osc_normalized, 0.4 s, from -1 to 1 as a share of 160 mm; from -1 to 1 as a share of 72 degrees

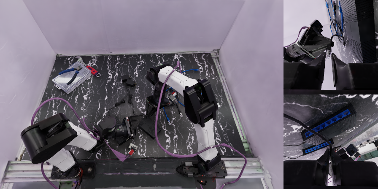R 244 -56 80, -46 14 -87, -81 -46 35, 3. L 219 -11 91, 31 -92 -25, 10 29 -95, 12. Camera -117 -14 843, 53 -1 -84, -2 -100 0

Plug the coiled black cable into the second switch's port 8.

[0.000, 0.000, 0.000, 0.000, 0.000, 0.000, 0.45, -0.003, -0.004, 0.001, -0.004, 0.005, 0.001, 1.00]
